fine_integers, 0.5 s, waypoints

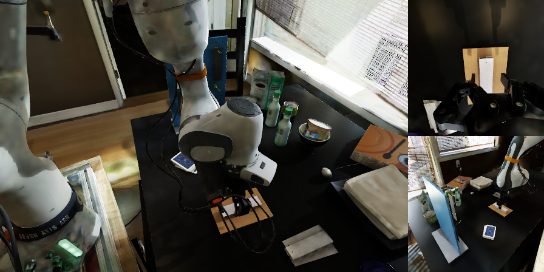R 414 -117 40, 0 0 -100, 24 97 0, 62. Camera 160 -400 626, 37 66 -65, 86 -51 -2
41445,-11727,3986,-3801,-31182,10,6212

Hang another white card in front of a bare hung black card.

41315,-11908,3039,-3660,-31190,52,6196
